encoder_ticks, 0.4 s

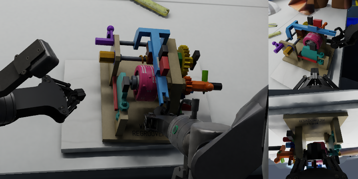R joints 115 2 -127 -125 -19 45 65, 351 -15 136, 65 -3 -76, 4 100 0, 32. L joints -94 80 126 -111 -67 -13 -30, 385 143 168, 36 -87 -34, -92 -38 0, 0. Camera 2 203 750, 55 -23 -81, -12 -97 19
3352,2068,600,624,1835,2558,2788,32,981,2964,3482,783,1288,1903,1703,0

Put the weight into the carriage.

3353,2072,596,632,1837,2547,2781,0,981,2964,3482,783,1288,1903,1703,0
